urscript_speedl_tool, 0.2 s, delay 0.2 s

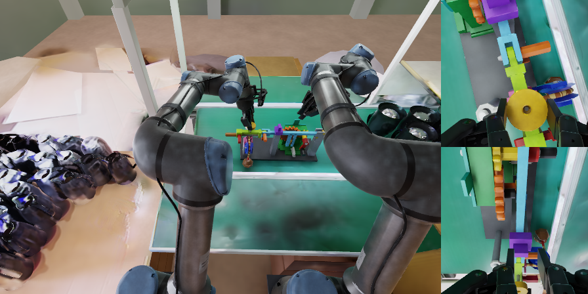R 346 639 726, -43 90 1, -2 0 -100, 26. L 134 707 736, 28 96 -8, -29 0 -96, 43. Camera 914, -1 76 65, 100 1 0

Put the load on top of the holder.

speedl(in_tool([0.000, 0.000, 0.000, 0.00, 0.00, 0.00]), a=5) # right
rq_move(181) # right
speedl(in_tool([-0.003, 0.002, 0.009, 0.00, 0.00, 0.00]), a=5) # left
rq_move(248) # left
